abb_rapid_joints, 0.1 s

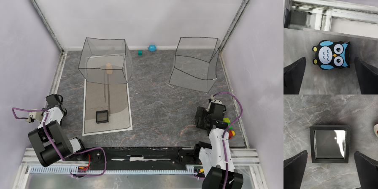R joints -13 45 22 -33 3 3, 181 -352 38, 52 -17 -83, -29 -96 1, 83. L joints 30 71 30 -31 -43 -62, 135 489 35, -15 69 -70, 98 18 -4, 84. Camera -167 -24 966, 49 2 -87, 3 -100 -1
T_ROB_R: MoveAbsJ [-13.4,45.4,21.8,-33.1,2.6,2.7], vmax, fine, tool0;
T_ROB_R: g_MoveTo 83.5;
T_ROB_L: MoveAbsJ [30.3,70.7,30.0,-31.5,-42.8,-62.0], vmax, fine, tool0;
T_ROB_L: g_MoveTo 84.1;

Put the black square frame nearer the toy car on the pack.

T_ROB_R: MoveAbsJ [-13.6,48.0,19.6,-26.4,2.0,2.4], vmax, fine, tool0;
T_ROB_R: g_MoveTo 84.0;
T_ROB_L: MoveAbsJ [32.0,71.7,28.7,-27.5,-41.2,-61.0], vmax, fine, tool0;
T_ROB_L: g_MoveTo 84.8;
